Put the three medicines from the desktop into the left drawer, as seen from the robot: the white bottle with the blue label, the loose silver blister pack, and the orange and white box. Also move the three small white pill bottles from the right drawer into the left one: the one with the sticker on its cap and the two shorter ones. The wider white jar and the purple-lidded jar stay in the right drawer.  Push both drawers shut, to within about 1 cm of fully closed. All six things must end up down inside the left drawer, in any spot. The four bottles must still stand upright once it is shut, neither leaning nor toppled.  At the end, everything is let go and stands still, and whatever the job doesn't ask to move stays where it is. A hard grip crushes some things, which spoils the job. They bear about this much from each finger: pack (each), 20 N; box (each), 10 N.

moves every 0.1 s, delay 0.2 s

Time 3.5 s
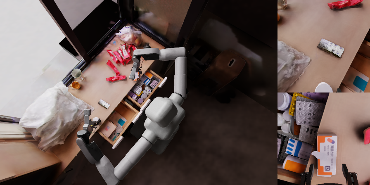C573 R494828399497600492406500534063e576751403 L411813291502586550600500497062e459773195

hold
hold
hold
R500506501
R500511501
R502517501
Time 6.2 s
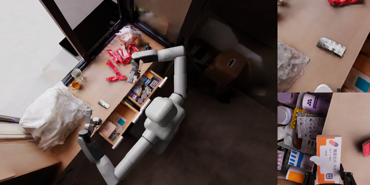C573 R490828387496599490408500539046e570744400 L412820292502586551600500497062e460773195

R478504437498504500500 L500501499500500500494
R478504437498503500500 L500501499500500500494
R478505437498503501500 L499501499500500501494
R478505437498504501500e459521491 L499501499500500501494
R479505435497504501500e457525488 L500500499500500500494
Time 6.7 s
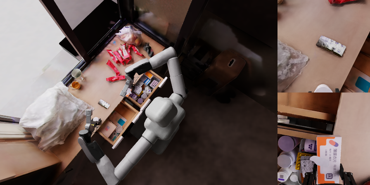C573 R477830354492599488413499549046e551746395 L412821292502586550600500497052e460773195

R478504433496504501500 L500500500500500500494
R478506436497504500500 L500500500500500500494
R479508436497504500500 L500500500500500500494
R486526452499503499500 L500500500500500500495
R491541473 L500500500500500500495
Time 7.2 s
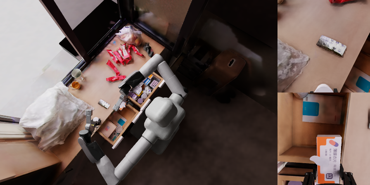C573 R466833323490598485418501558046e532756387 L412822292502586550600500497046e460773194

R498552488502501497500 L500500500500500500507
R502555493502500497500e486522488
R503548497502500497500e489513488
R503540500502500497500
R501528500
